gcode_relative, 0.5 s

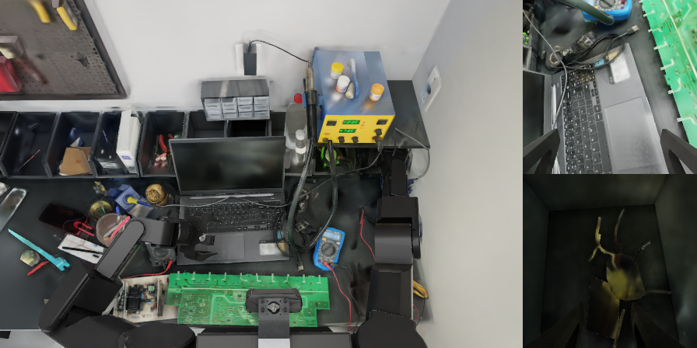R 690 -402 41, 63 -3 -77, -8 -100 -2, 39. L 337 146 173, 14 -73 -67, -91 17 -38, 84. Camera -22 20 1180, 49 -1 -87, -2 -100 0

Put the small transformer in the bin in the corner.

T1 G91 G1 X10.9 Y-0.6 Z27.9 A13.0 B-8.3 C-11.8 S28.2
T2 G91 G1 X0.0 Y0.0 Z0.0 A0.0 B0.0 C0.0 S85.5
